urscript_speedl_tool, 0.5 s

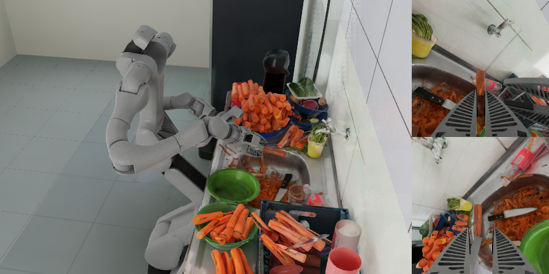R 233 1051 1451, 65 63 43, -28 72 -63, 50. L 239 1086 1509, 80 30 -52, -25 -62 -74, 14. Base. Camera 1344, 0 56 83, 100 0 0

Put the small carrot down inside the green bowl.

speedl(in_tool([-0.005, 0.004, 0.040, 0.08, 0.08, 0.02]), a=5) # right
rq_move(149) # right
speedl(in_tool([-0.003, -0.001, 0.001, 0.00, 0.00, 0.00]), a=5) # left
rq_move(255) # left
set_base([0.000, 0.000, 0.000])
